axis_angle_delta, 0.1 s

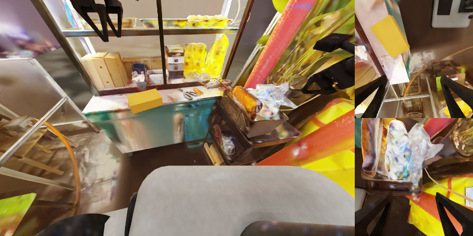R 369 -404 256, 56 -23 -80, 23 -88 41, 71. L 474 269 371, 0 0 -100, -100 0 0, 89. Base. Camera 63 60 411, 70 0 -71, 0 -100 0

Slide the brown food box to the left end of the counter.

right position: 0.0 0.0 0.0; rotation: -0.89 0.39 -0.25 0.1; gripper: 7.2
left rotation: -0.50 -0.77 -0.39 0.1; gripper: 8.9
base: 0.9 0.2 -0.3
